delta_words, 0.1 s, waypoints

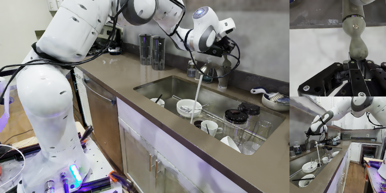R 460 219 937, 66 59 46, -56 0 83, 9. Camera 450, -1 47 89, 100 2 0

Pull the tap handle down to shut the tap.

R left 14 down 13 near 9 tipnear 1 ccw 1 tipleft 1 open 1
